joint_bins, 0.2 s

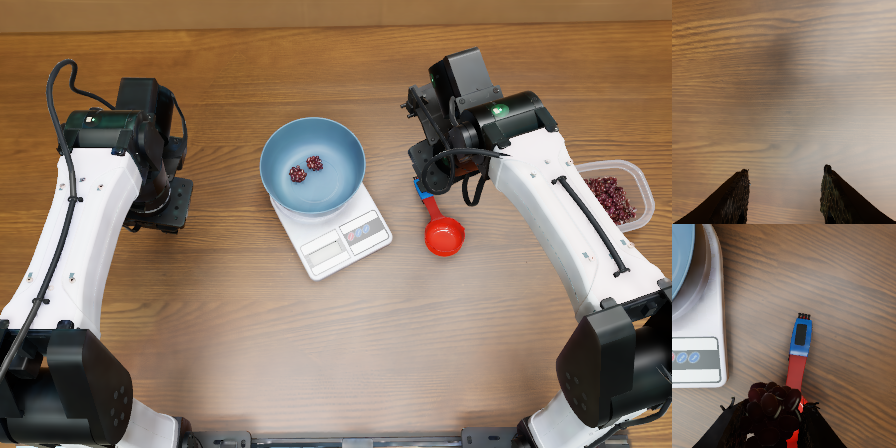R joints 18 103 89 -59 -4 -8, 389 -116 171, 28 15 -95, 45 -89 -1, 20. L joints -2 98 85 -76 -12 5, 316 276 169, 2 21 -98, -12 -97 -21, 33. Camera 40 11 904, 34 1 -94, -1 -100 -2

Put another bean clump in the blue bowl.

140 138 139 129 130 134 25 128 128 128 128 128 128 91
